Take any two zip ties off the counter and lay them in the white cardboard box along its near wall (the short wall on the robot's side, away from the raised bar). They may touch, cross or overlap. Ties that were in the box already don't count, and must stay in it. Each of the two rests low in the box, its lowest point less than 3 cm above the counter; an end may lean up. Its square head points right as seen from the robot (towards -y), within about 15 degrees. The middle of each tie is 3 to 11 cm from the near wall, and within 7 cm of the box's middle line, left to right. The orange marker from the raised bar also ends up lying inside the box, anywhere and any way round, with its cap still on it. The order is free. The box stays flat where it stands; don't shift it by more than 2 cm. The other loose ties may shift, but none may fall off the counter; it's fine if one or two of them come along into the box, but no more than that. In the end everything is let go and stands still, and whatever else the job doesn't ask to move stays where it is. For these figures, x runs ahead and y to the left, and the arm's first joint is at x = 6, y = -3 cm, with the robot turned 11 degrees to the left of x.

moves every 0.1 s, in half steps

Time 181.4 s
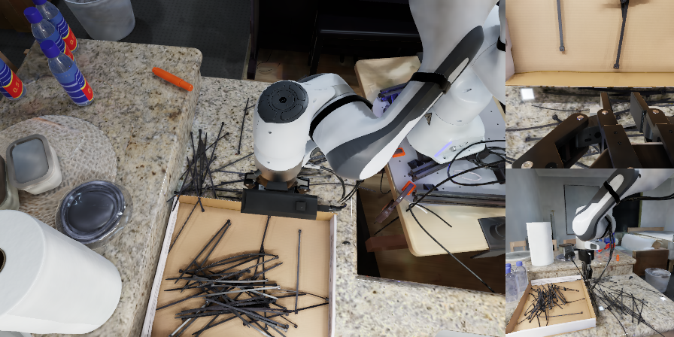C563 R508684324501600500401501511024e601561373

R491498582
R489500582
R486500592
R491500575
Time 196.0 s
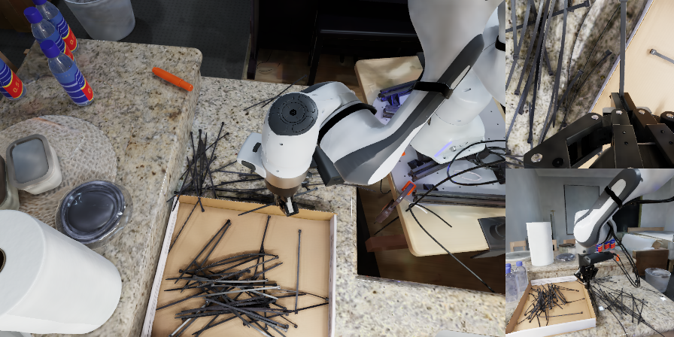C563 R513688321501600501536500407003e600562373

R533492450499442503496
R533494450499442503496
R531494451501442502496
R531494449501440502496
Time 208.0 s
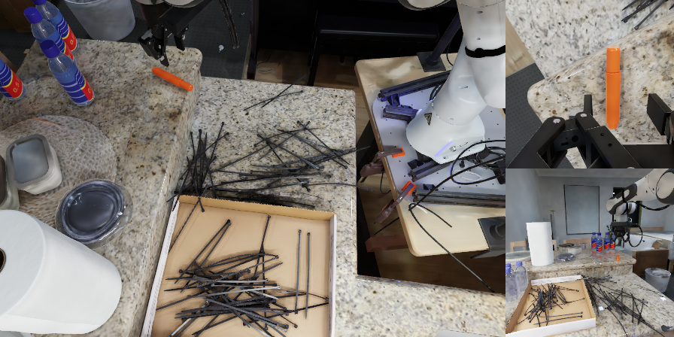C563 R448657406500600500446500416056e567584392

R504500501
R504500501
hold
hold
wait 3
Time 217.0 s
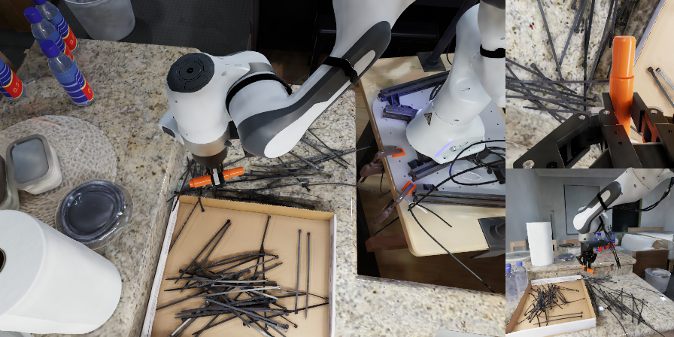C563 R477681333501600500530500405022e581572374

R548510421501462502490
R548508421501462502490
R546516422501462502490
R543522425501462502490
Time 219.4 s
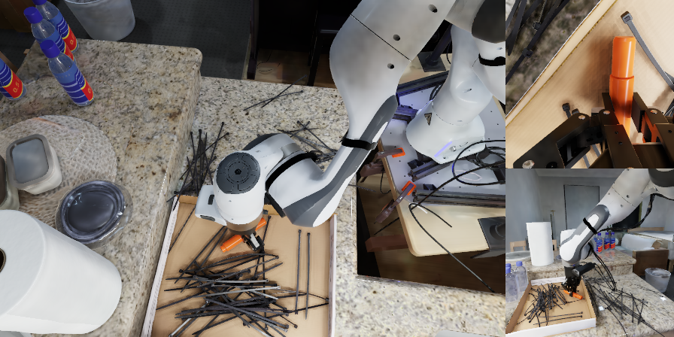C563 R491707308500600500558500419022e575580365

R495502498
R496502499
R496500499
R496500499
hold
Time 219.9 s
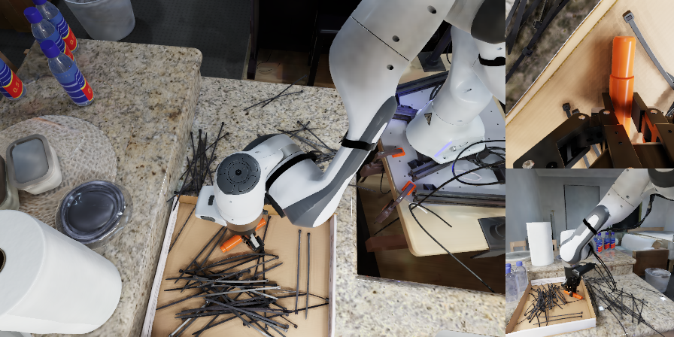C563 R491708308500600500559500419022e575580365

hold
hold
hold
hold
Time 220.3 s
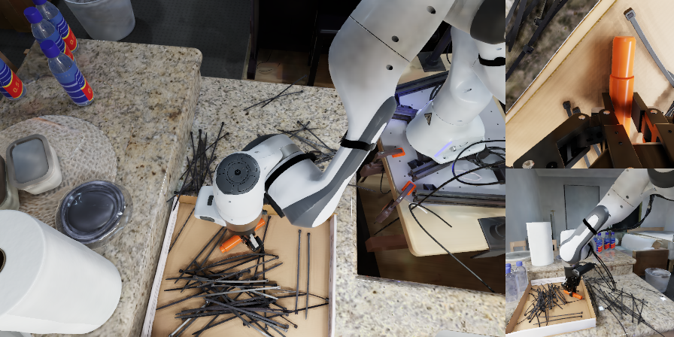C563 R490708308499600500559500419022e575580365

hold
hold
hold
R502500499501500497516
R502498499501500497516
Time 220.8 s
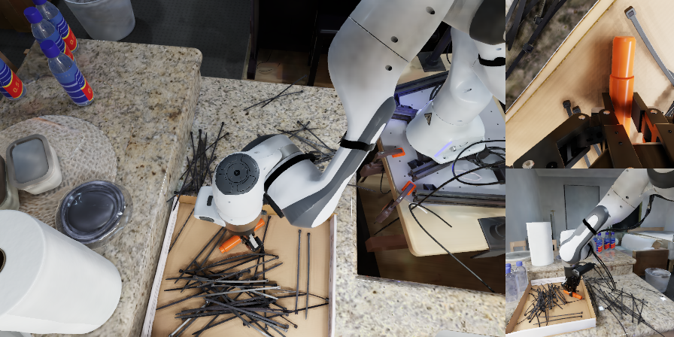C563 R490708308499600500559500419022e574580365

R503500501501500497517
R504500501501500497508
R505500502
R505500502
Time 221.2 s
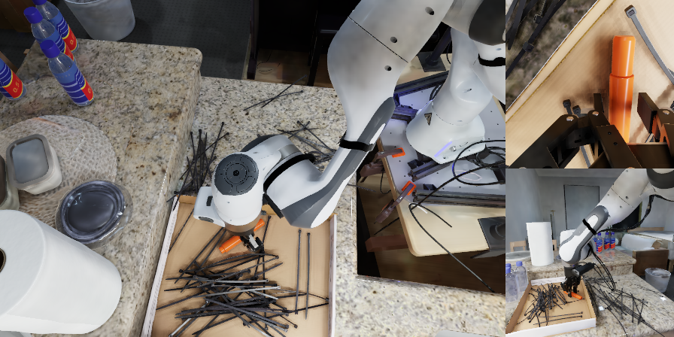C563 R490708308500600500559500419038e574580364

R504498501
hold
hold
hold
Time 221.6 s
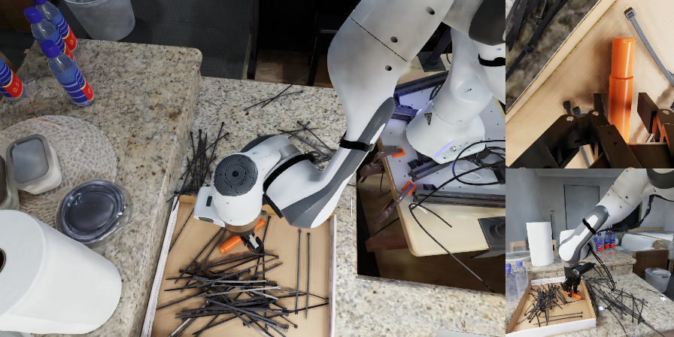C563 R490708308500600501559500419038e574580364

hold
R502482499
R502462499
R502430499
R504400501
R512374509
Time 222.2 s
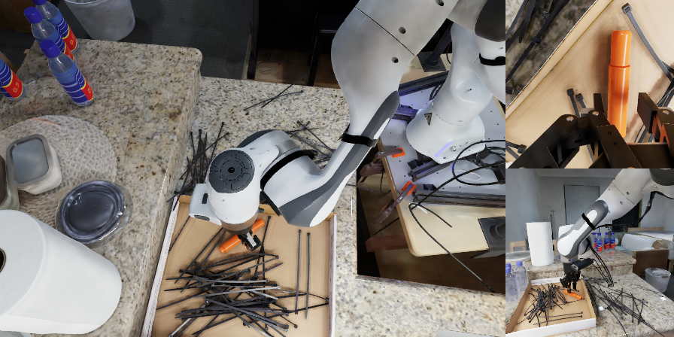C563 R489700307500600501559501419038e577578365

R517362517
R526364537
R535370556
R539386567
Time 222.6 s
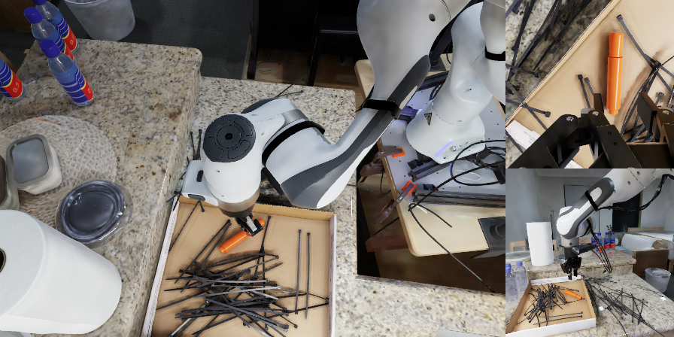C563 R489680311500600501559501419038e585571368

R545400573
R541436555
R536466536
R530490519
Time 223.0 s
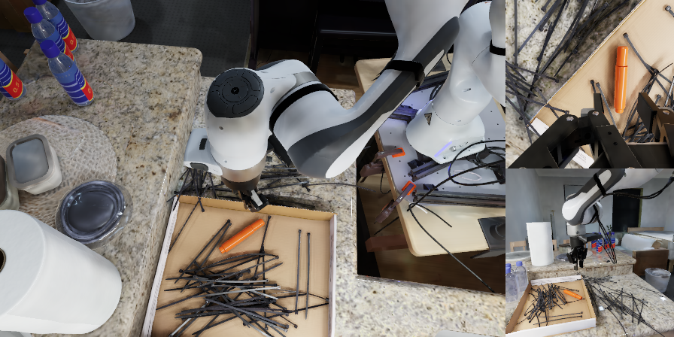C563 R492670317500600501559501419038e592566372

R525502510
R520504508
R512500509
R505496507
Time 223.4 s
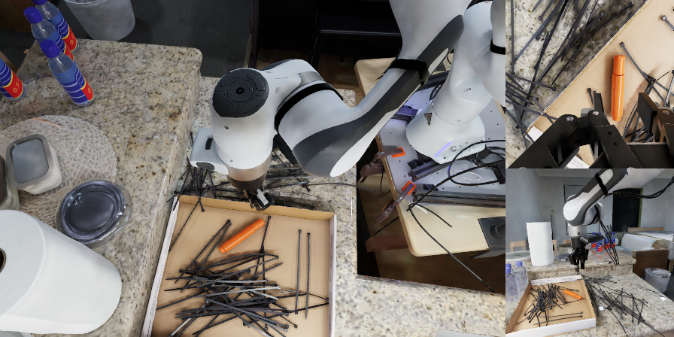C563 R495671319502600501559500419038e593565372

R499494503
R497496499
R496500495
R496502495
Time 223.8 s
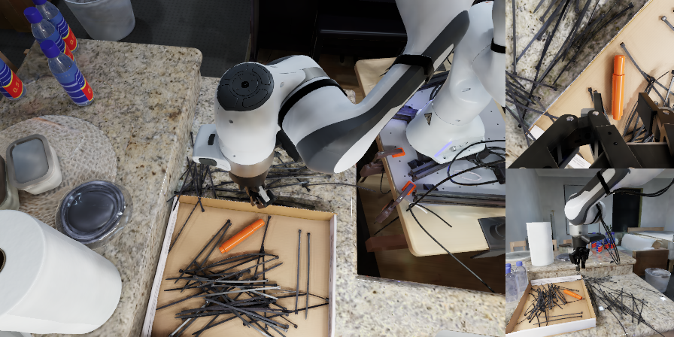C563 R495670319500600501559500419038e595564373

R497502497
R496502499
R496502499
R497502499
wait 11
R496500499
R496498499
R496498499
hold
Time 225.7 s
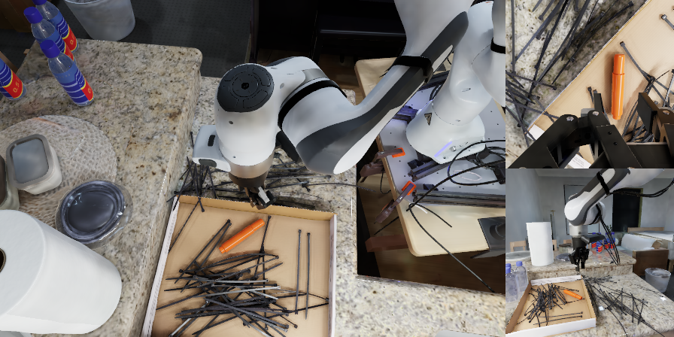C563 R495670319500600500559500419038e594564373

hold
hold
hold
hold
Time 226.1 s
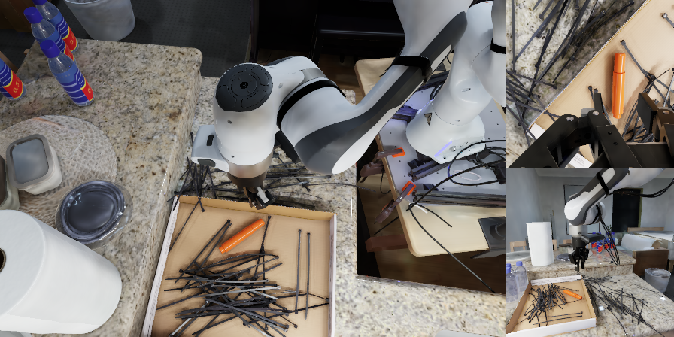C563 R494670319500600500559500419038e594564373

hold
hold
hold
hold
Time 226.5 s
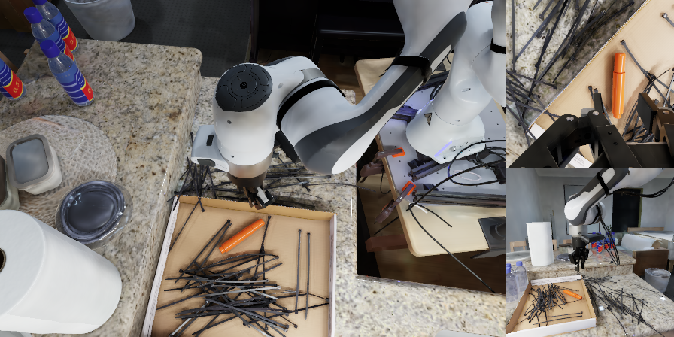C563 R494670319500600500559500419038e594564373

hold
hold
hold
hold
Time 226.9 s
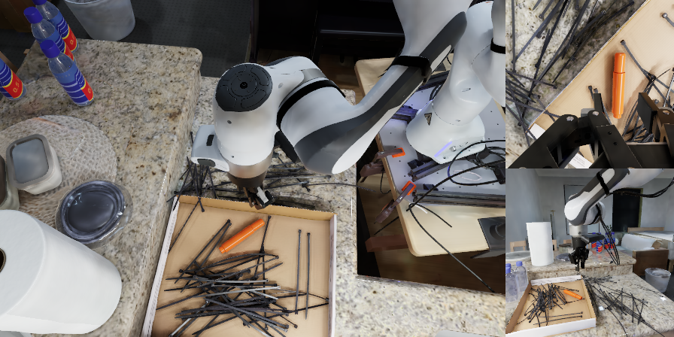C563 R494670319500600500559500419038e594564373

done
